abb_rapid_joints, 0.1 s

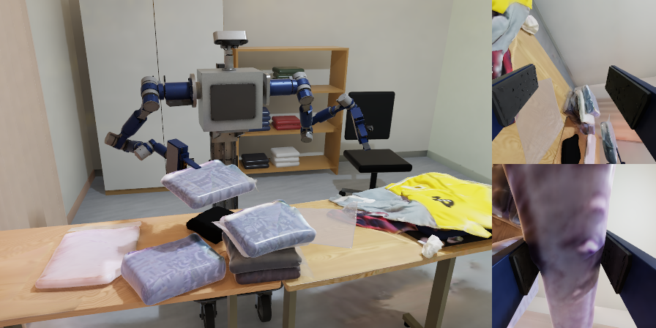R joints -126 58 98 -141 57 23 -115, 389 -218 300, 85 50 -17, 14 9 99, 47. L joints -50 -72 14 -130 -105 69 -25, 299 567 347, 92 -25 -31, 19 -41 89, 72. Camera 1789 -367 848, -91 23 -34, 24 97 0
T_ROB_R: MoveAbsJ [-126.2,57.5,97.9,-141.2,56.6,23.4,-115.4], vmax, fine, tool0;
T_ROB_R: g_MoveTo 46.6;
T_ROB_L: MoveAbsJ [-49.9,-71.5,14.4,-130.1,-105.2,69.4,-25.1], vmax, fine, tool0;
T_ROB_L: g_MoveTo 71.9;

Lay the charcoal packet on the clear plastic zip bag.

T_ROB_R: MoveAbsJ [-123.9,67.0,86.8,-142.1,47.5,26.8,-119.5], vmax, fine, tool0;
T_ROB_R: g_MoveTo 26.3;
T_ROB_L: g_MoveTo 72.7;
